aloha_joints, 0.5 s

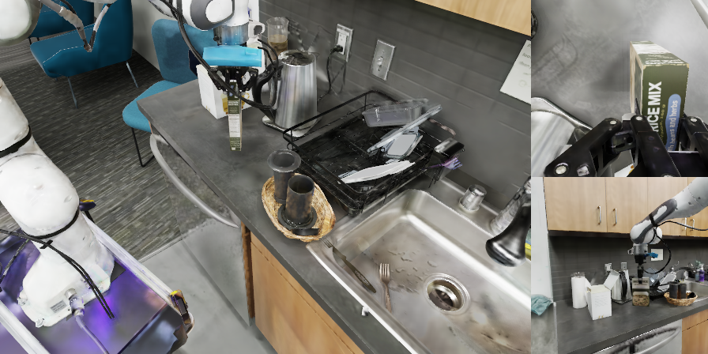R joints -5 -2 -3 -119 1 117 -43, 530 -72 315, -2 2 -100, -57 82 2, 26. Camera -109 -656 851, 57 43 -70, 59 -80 0
[-0.092, -0.032, -0.044, -2.084, 0.010, 2.035, -0.751, 0.30]

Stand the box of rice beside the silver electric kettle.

[-0.118, 0.028, -0.068, -2.041, 0.003, 2.070, -0.748, 0.00]
